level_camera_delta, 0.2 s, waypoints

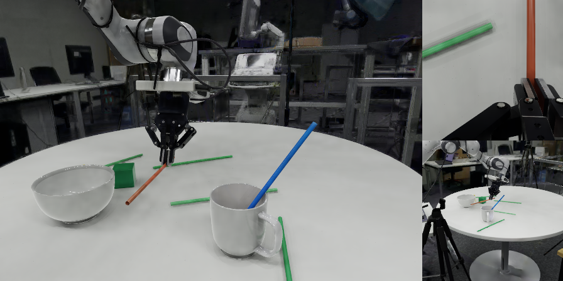R -111 234 650, -10 89 -45, -98 -2 19, 7. Camera 307, -1 28 96, 100 3 0

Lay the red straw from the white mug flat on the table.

R498546508501499498493
